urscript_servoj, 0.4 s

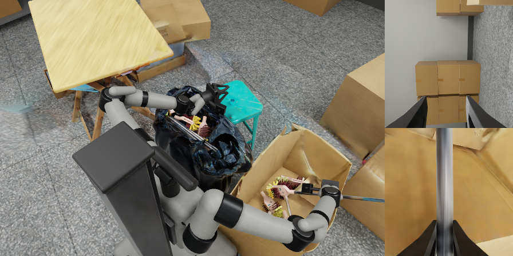R joints -62 52 -68 -66 -30 -12 -39, 566 -376 517, 43 -9 -90, 80 50 33, 14. L joints -82 77 -86 -121 2 19 19, 501 216 794, 97 -23 -8, -9 -1 -100, 34. Camera -227 -322 1695, 42 43 -80, 72 -69 0
servoj([-1.0780, 0.9150, -1.1932, -1.1457, -0.5181, -0.2111, -0.6767]) # right
rq_move(217) # right
servoj([-1.4383, 1.3414, -1.4966, -2.1082, 0.0318, 0.3294, 0.3308]) # left
rq_move(160) # left

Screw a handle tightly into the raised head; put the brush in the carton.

servoj([-1.0331, 0.8896, -1.2244, -1.1676, -0.5345, -0.1292, -0.6371]) # right
rq_move(255) # right
rq_move(155) # left
